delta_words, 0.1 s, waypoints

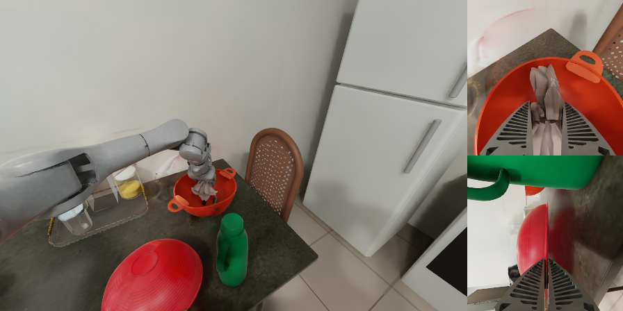R -123 610 186, -77 19 61, 15 98 -12, 3. L -128 558 659, -3 86 50, 99 10 -11, 58. Base. Camera 679, 0 53 85, 100 0 0

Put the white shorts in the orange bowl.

R right 0 tipaway 0 close 3 L right 1 down 36 near 1 tipnear 1 close 40 B500500500
